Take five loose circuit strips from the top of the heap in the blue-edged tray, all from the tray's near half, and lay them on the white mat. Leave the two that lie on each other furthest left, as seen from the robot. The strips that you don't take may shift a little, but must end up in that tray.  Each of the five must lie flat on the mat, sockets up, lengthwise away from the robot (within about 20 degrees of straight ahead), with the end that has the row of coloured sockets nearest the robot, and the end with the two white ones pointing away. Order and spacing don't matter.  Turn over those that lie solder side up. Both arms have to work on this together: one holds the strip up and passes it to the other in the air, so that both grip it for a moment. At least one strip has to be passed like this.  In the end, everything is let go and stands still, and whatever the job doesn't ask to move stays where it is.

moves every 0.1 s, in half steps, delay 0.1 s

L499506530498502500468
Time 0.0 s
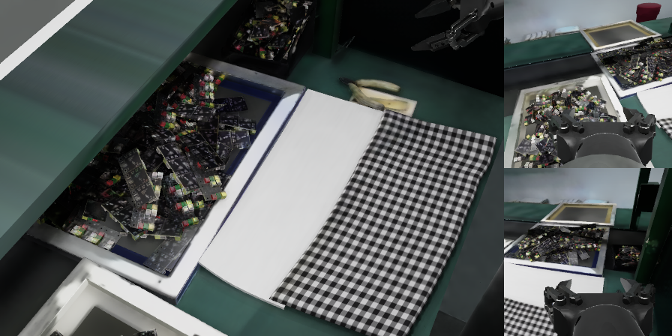C550 R572669463420556519524502597090e710603403 L494668313439558554568504573090e622626245

L500512559498506502468
L502510580499508504477
L503508551498504502494e467500478
L503504553500506500500e456500472
L503512564498508502500
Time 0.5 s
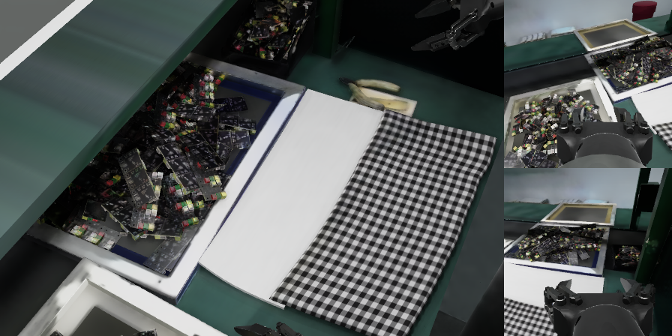C550 R572669463420556519524502597090e710603403 L494671325440559554570506571058e615629243

L503512576498508502500
L503506551
L501504553500506502500e450512485
L499512563497506504500e429512479
L505516574496508501500
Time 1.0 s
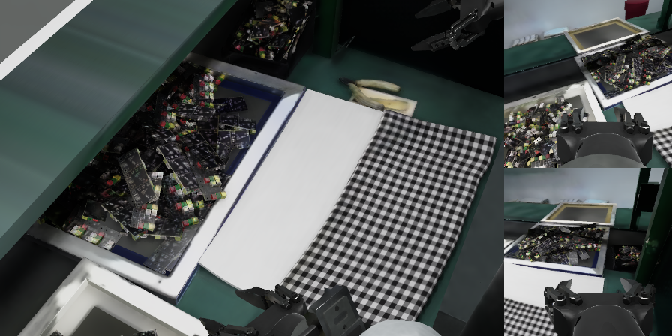C550 R572669463420556519524502597090e710603403 L494673338441559555573509568058e604633241

L505512550
L503512549498506500500
L501516561498506500500e384492481
L501516571496508501500e367496492
L502512547496506501500
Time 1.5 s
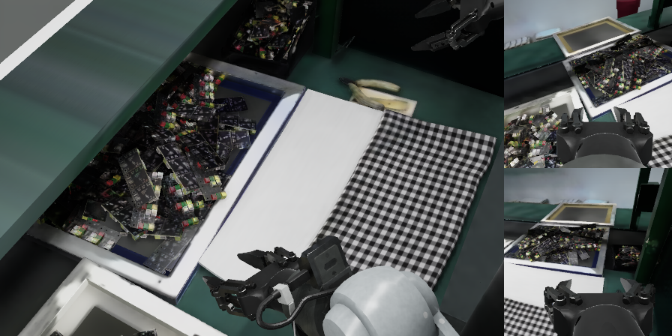C550 R572669463420556519524502597090e710603403 L494677355444560557576511564058e577634235

L502512547498506502500
L501516561498506502500e405508521
L501516571496508501500e386506532
L500510545496506501500
L500510547498506502500
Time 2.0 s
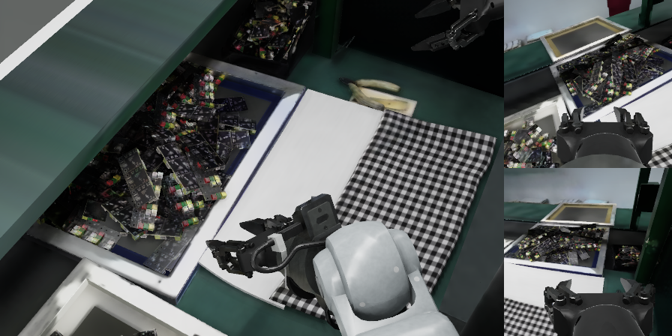C550 R572669463420556519524502597090e710603403 L494680369446561558579514560058e553636241

L499516561498506502500e421510545
L499516571496506501500e410510557
L498510544495504503500
L499510549498506502500
L499516561498506502500e439506554
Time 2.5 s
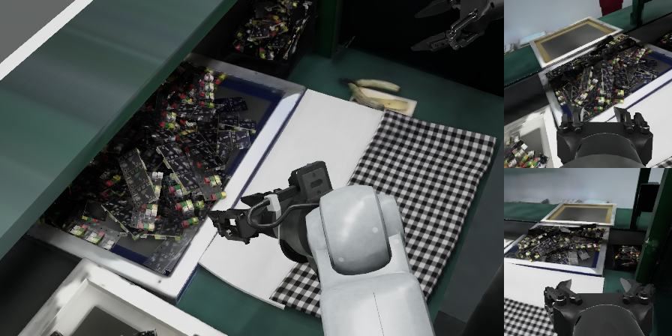C550 R572669463420556519524502597090e710603403 L494683383448562559581516556058e538638251

L497516571497506504500
L498512544498504502500
L496512544496504501500e457500545
L496516558496506501500e444496561
L497514575497508504500
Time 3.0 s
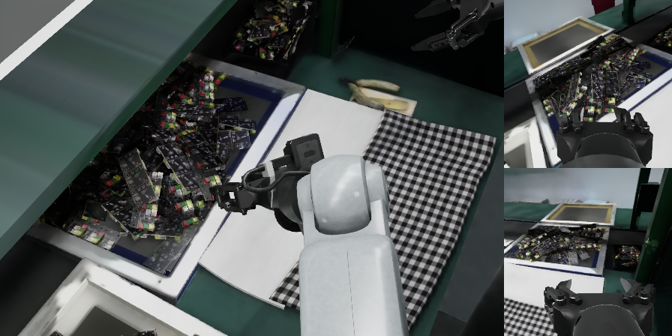C550 R572669463420556519524502597090e710603403 L494686397450563560584518552058e527641264

L494514544
L493516541498502502500e465494547
L490524555496504501500e459490560
L490522565495506503500
L493518541
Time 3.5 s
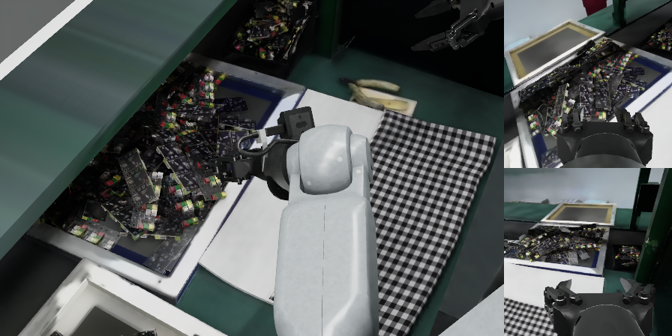C550 R572669463420556519524502597090e710603403 L493689411451563561586520548058e518641277

L487522528
L482526523e466474528
L484524521e458466529
L483518515
L489516514
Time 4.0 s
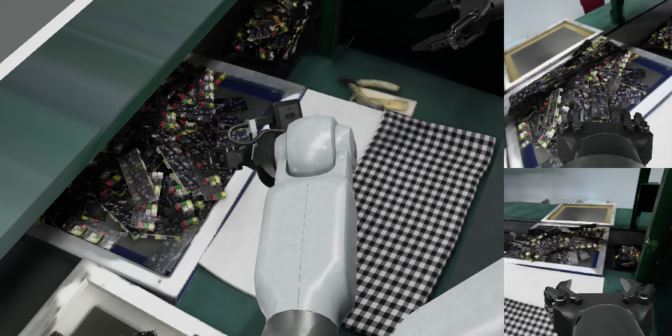C550 R572669463420556519524502597090e710603403 L490695420452563561586521547058e512638287

L492514511e479478516
L492508509e472470517
L491506506
L495508507
L497510508
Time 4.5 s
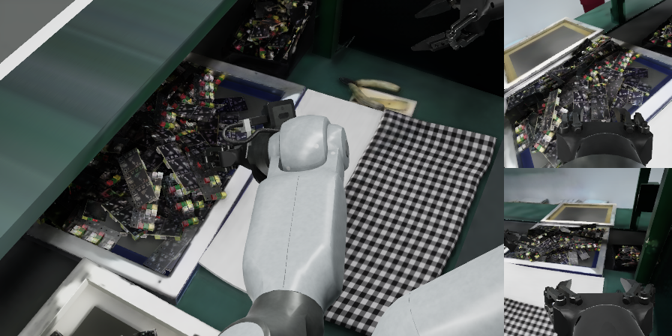C550 R572669463420556519524502597090e710603403 L488698422452563560586521547058e508634291

L494508509e479476516
L495504505e475468516
L493500503
hold
hold
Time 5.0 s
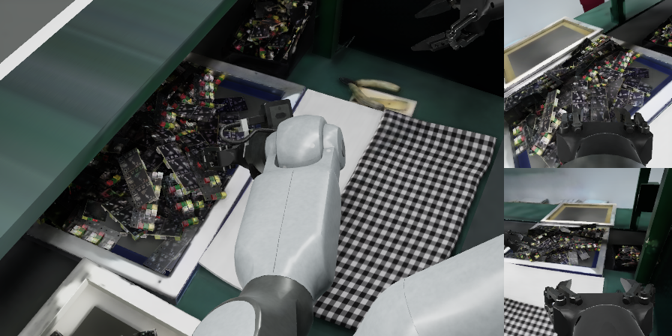C550 R572669463420556519524502597090e710603403 L487699423452563560586521546058e505631294

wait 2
L500504500
L498508502
L498512502
L498508502e488484510
L500510500e486482512
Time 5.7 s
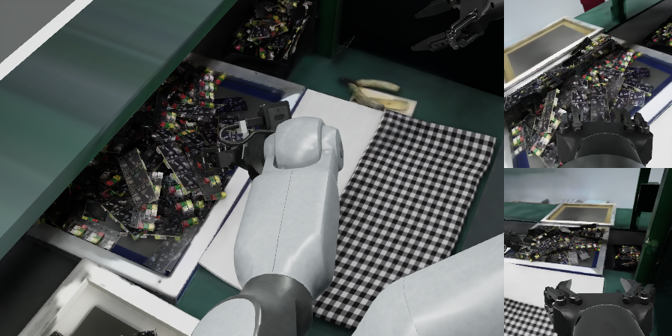C550 R572669463420556519524502597090e710603403 L487701424452563560586521547058e504631294

L495508503
L498512502
L498508502500498498500
L498508502
L500512502e492490511
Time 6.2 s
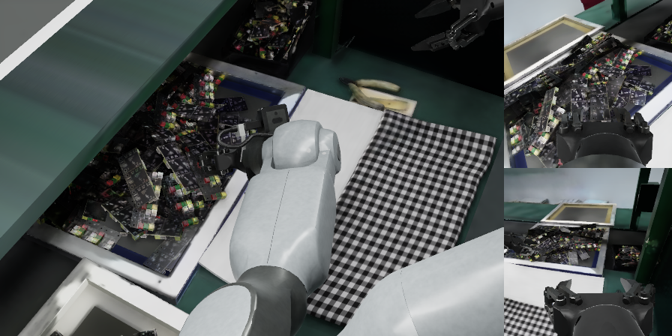C550 R572669463420556519524502597090e710603403 L486703424451563560586521547058e503629296

L500514502e492488513
L498508500
L496506499
L498508502
L497512504
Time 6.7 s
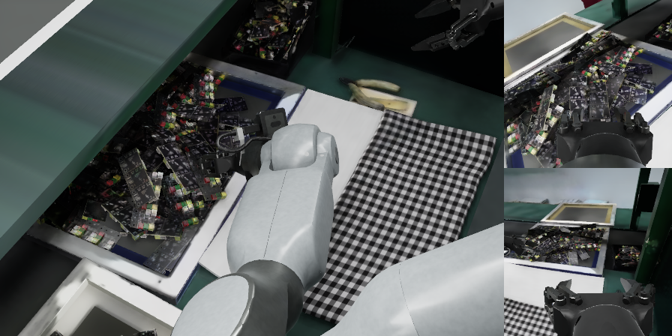C550 R572669463420556519524502597090e710603403 L486705424451564560586520548058e502628298

L500510502498500500500
L500510500
L500512502
L498514502
L500512500500498498500
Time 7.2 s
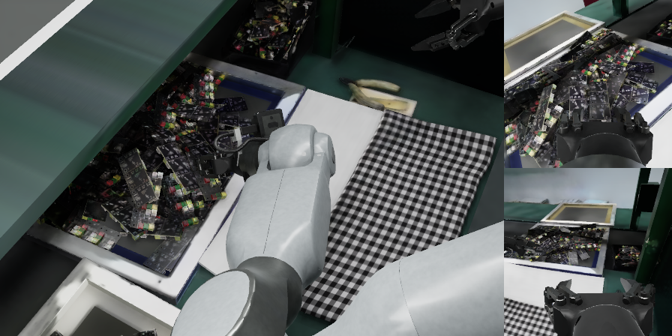C550 R572669463420556519524502597090e710603403 L485707425451564559585521548058e502628299

L500510500
L500510500e497494508
L498512502e496494509
L498508502
hold
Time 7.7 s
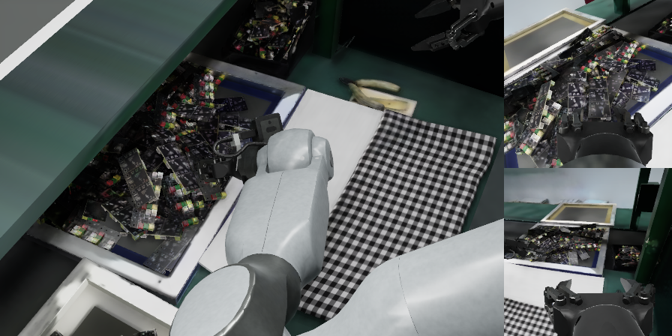C550 R572669463420556519524502597090e710603403 L485709425451564559585520549058e502628300

hold
hold
hold
L500500500500500502460
L500500500500500502460
L500502500500500500460
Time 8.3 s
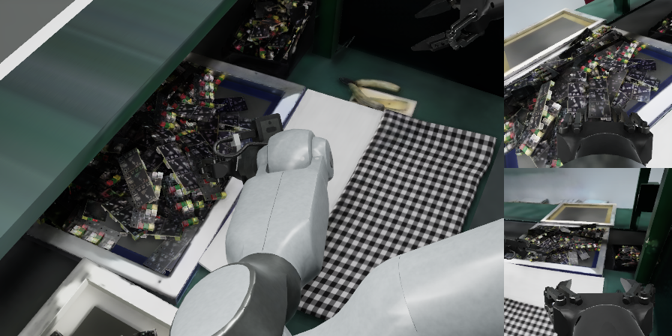C550 R572669463420556519524502597090e710603403 L485710426451564559585520548043e502628301

L500502498500500500462
L500500498500500500462
L500500498500500500462
hold
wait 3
R501500484511492506482 L507472497
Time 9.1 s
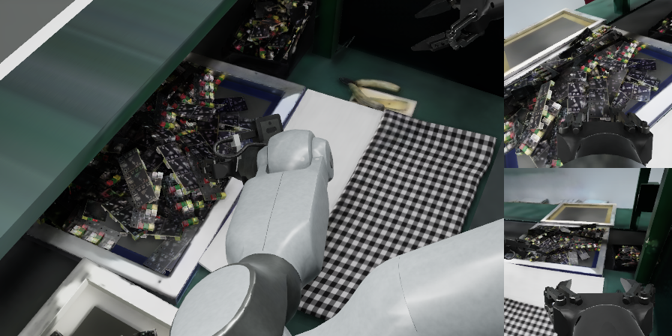C550 R572669463420556519524502597090e710603402 L485710426451564559585520548039e502628300

R502500466522484514482 L511442496
R512510455520484514487 L527430495502502486490
R513512460518486511500 L543436489504504476490
R511510474511492508500 L530456489503504482490
R509508471513490508500 L541464489504506476490
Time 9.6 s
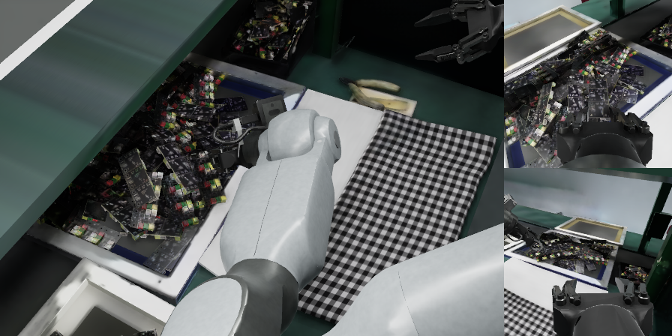C550 R571667456412544517512486598072e711600396 L490700422458568559587513548039e500624295

R507504463522484514500 L555466479504506466490
R507510475513490508500 L529472487504502480490
R508512477511492508500 L530474489504502480490e489470480
R502500466522484514500 L552474481504504468490e489462470
R507506461524484514500 L551466475504506464490
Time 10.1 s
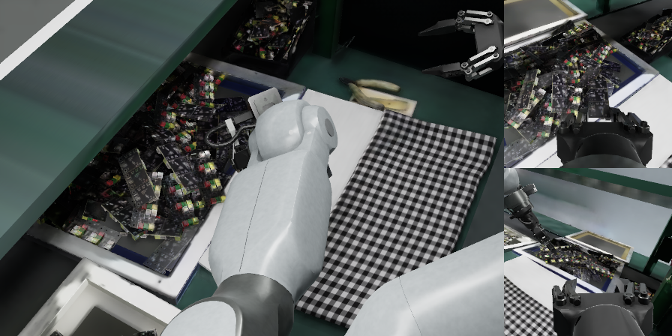C550 R572667447406531511501470595072e711600391 L502693417479575562589488544039e499619286

R507506461524484514500 L555468475504506464490
R507506463523484516500e494520491 L553468477504506464490
R506504465523484516500e494522497 L557468478505506462490
R505506460522482514500 L553468475504504464490e497468471
R505504462523484516500 L553470475502504464490e497466473
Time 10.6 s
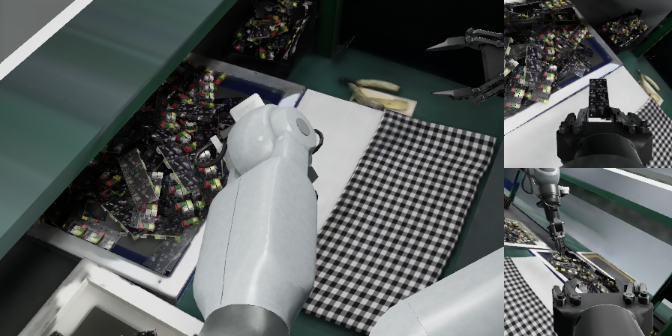C550 R574667436401515500492448585072e709604390 L518686410509575565581456539039e500613276

R504504464523484516500 L554472473502506464490
R508508434526472515500e500436711 L554472473504506464490
R508510424526468515500e483470660 L552474473502504464490
R508512432526472515500e481500594 L554474473503504462490e501478484
R505508450526478515500 L553474475503504462490e498476487
